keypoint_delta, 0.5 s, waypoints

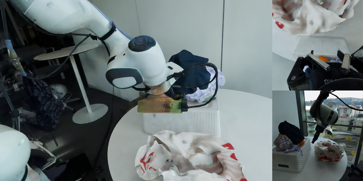R 78 362 569, 22 89 41, -93 6 37, 88. Camera 571, -7 40 91, 99 17 0

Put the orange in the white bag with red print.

R521511535502495520494485524
